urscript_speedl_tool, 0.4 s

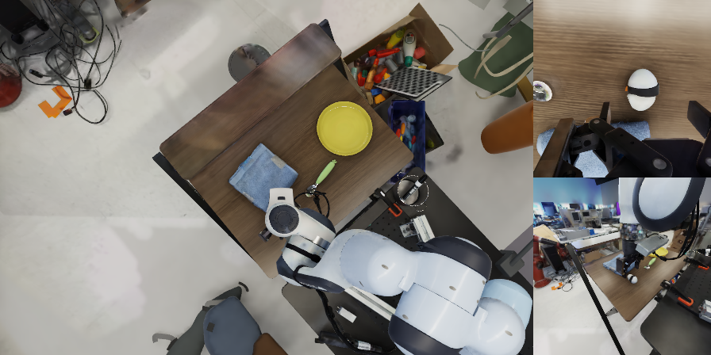R 40 1352 28, 0 100 0, -71 0 -71, 87. Camera 1405, 0 99 12, 100 0 0

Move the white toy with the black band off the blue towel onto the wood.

speedl(in_tool([0.001, -0.001, -0.129, 0.00, 0.01, 0.00]), a=5)
rq_move(0)
